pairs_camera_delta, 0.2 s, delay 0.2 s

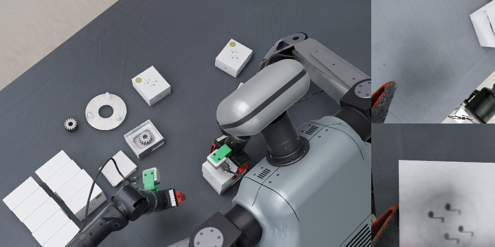R 113 129 1380, -26 68 69, -65 -65 39, 88. L -52 220 1288, 32 14 94, 92 -28 -28, 91. Camera 1390, 0 -43 -90

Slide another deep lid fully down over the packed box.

R: position x=+1 y=+3 z=+3 rotation rx=-0.2 ry=+0.0 rz=+0.0 grip=-41 | L: position x=+0 y=+0 z=+0 grip=+1
